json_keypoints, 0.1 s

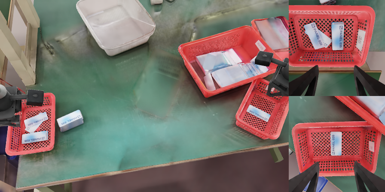R 397 -382 163, 11 10 -99, 73 -68 1, 51. L 434 435 162, 0 0 -100, -100 0 0, 51. Camera 24 112 850, 52 -9 -85, -17 -98 0
{"right": {"points": [384.1, -394.2, 281.5, 371.2, -357.4, 162.6, 422.9, -406.0, 163.1]}, "left": {"points": [432.9, 434.8, 282.5, 398.2, 435.0, 162.3, 468.9, 434.7, 162.6]}}

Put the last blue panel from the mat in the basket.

{"done": true}
